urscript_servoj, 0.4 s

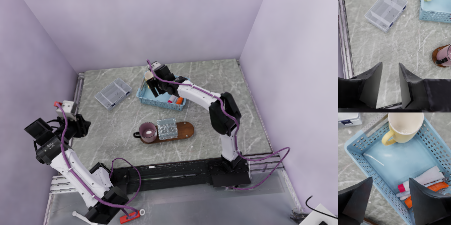R joints 38 115 94 -21 6 2, 436 13 151, 65 37 -66, 53 -85 5, 70. L joints 43 44 55 -57 47 35, 207 347 260, 85 -21 -48, -23 -97 2, 34. Camera -148 -1 940, 47 -3 -88, -10 -100 -2
servoj([0.6629, 2.0150, 1.6336, -0.3580, 0.1077, 0.0373]) # right
rq_move(54) # right
servoj([0.7455, 0.7620, 0.9677, -0.9965, 0.8133, 0.6121]) # left
rq_move(158) # left

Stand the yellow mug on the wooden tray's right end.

servoj([0.6479, 2.2685, 2.0098, -0.4747, 0.3900, 0.2739]) # right
rq_move(53) # right
rq_move(157) # left
